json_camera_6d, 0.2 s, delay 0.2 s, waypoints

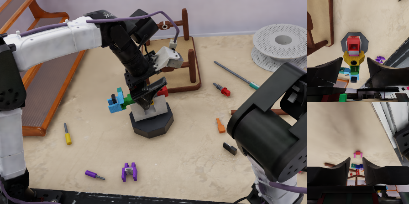R 379 150 689, 15 67 73, -79 52 -31, 41. L -26 -21 816, 45 56 69, 22 68 -70, 85. Camera 701, -16 -67 -73
{"right": {"position": [0.379, 0.150, 0.689], "rotation": [0.590, 0.535, -0.604, -0.794, 0.520, -0.315], "gripper": 0.041}, "left": {"position": [-0.026, -0.021, 0.816], "rotation": [0.866, -0.465, -0.185, 0.219, 0.684, -0.696], "gripper": 0.085}}

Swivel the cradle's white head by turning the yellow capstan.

{"right": {"position": [0.378, 0.149, 0.690], "rotation": [0.593, 0.533, -0.603, -0.792, 0.521, -0.319], "gripper": 0.040}, "left": {"position": [-0.012, -0.023, 0.822], "rotation": [0.859, -0.480, -0.180, 0.239, 0.685, -0.688], "gripper": 0.085}}
